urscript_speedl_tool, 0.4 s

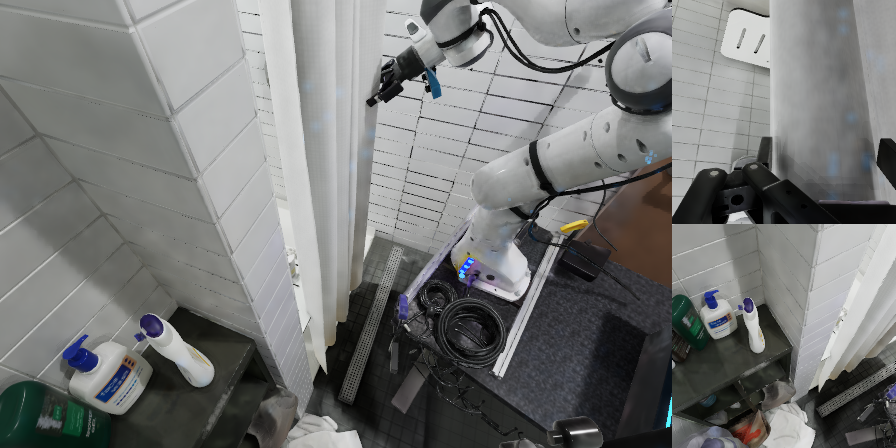R 92 474 879, -75 66 2, -1 2 -100, 75. Camera 838, 0 76 65, 100 0 0

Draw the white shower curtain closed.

speedl(in_tool([0.054, -0.233, -0.061, 0.01, 0.00, 0.02]), a=5)
rq_move(97)
